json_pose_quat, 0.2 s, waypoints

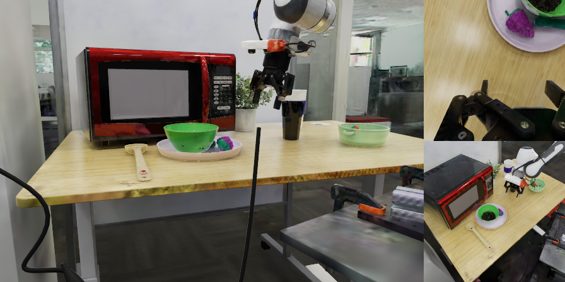R 540 15 127, 7 24 -97, 100 2 8, 87. Camera -178 673 219, 82 -54 -20, -55 -84 0
{"arm": {"position": [0.540, 0.015, 0.127], "rotation": [0.059, -0.690, -0.713, -0.110], "gripper": 0.087}}

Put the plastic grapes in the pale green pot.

{"arm": {"position": [0.559, 0.055, 0.120], "rotation": [0.088, -0.754, -0.641, -0.116]}}
